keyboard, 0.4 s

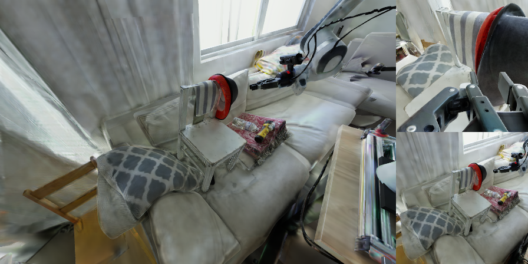R 252 305 625, -98 21 0, 7 29 95, 32. Camera 790, -4 68 73, 100 6 0

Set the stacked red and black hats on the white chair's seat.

> a49 f16 s2 x1
